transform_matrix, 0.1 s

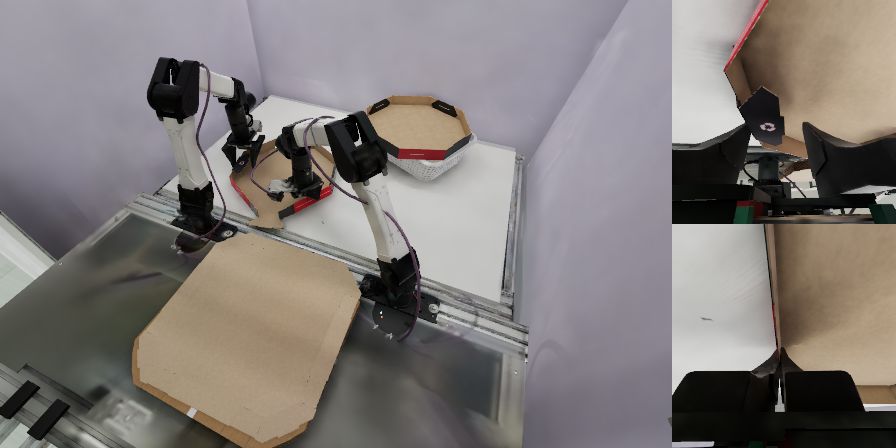R 227 41 22, -2 -3 -100, 49 87 -3, 1. L 265 332 41, -4 -5 -100, 25 -97 4, 69. Camera -439 -318 735, 61 26 -74, 40 -92 0
right matrix: -0.869 0.494 -0.024 0.227 0.495 0.869 -0.026 0.041 0.008 -0.035 -0.999 0.022; gripper: 0.001
left matrix: 0.967 0.253 -0.036 0.265 0.251 -0.967 -0.049 0.332 -0.047 0.038 -0.998 0.041; gripper: 0.069

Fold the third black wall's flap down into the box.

right matrix: -0.867 0.498 -0.002 0.227 0.498 0.867 -0.023 0.042 -0.010 -0.021 -1.000 0.020; gripper: 0.000
left matrix: 0.962 0.271 -0.023 0.264 0.271 -0.963 0.000 0.341 -0.022 -0.006 -1.000 0.076; gripper: 0.058
